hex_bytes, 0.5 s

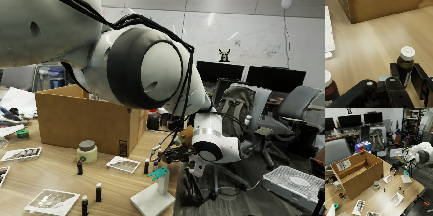R 34 412 658, -74 46 50, 56 -1 83, 17. Camera 449, 2 27 96, 100 -9 0

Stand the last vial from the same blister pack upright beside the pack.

82582B7CA7FD8087FE9B8
